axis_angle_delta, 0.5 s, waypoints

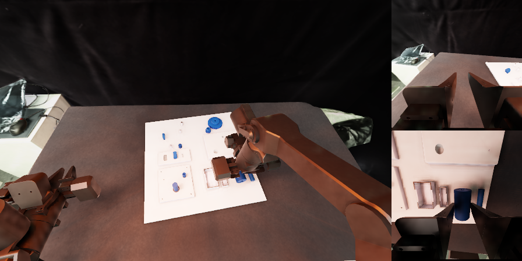R 359 -169 60, 5 1 -100, 18 -98 0, 29. L 340 313 138, 93 18 -31, 19 -98 0, 23. Camera 164 -24 556, 59 -2 -81, -2 -100 1

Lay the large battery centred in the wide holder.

right position: -0.3 7.1 0.8; rotation: 0.22 -0.05 -0.98 1.6; gripper: 2.3
left position: 0.0 0.0 0.0; rotation: 0.28 0.96 -0.10 0.1; gripper: 2.3
